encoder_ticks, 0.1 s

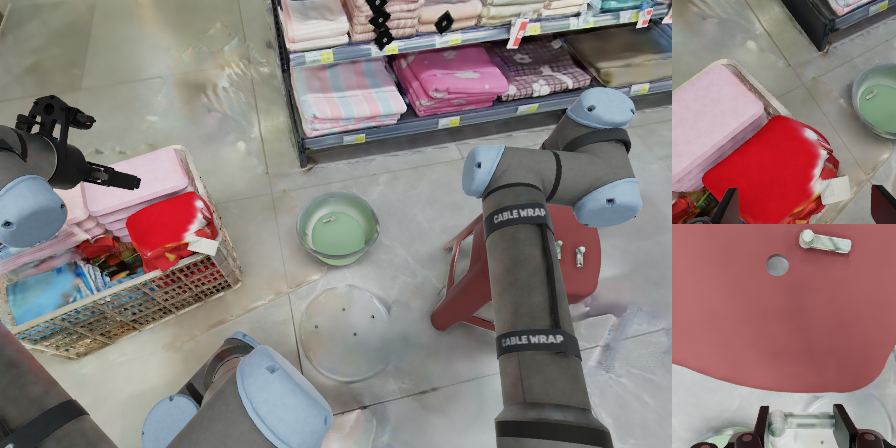R joints -81 -99 -83 -87 90 -271, 576 -291 495, 1 0 -100, -99 -16 -1, 46. L joints -23 -66 -103 -89 64 64, 374 486 604, 48 0 -88, 0 -100 0, 87. Camera 87 -38 1171, 47 14 -87, 28 -96 0
1127,917,1104,1055,3075,-1030,46,1785,1292,875,1040,2773,2774,87

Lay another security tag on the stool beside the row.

1025,891,1039,1145,3075,-1010,6,1785,1292,875,1040,2773,2774,87
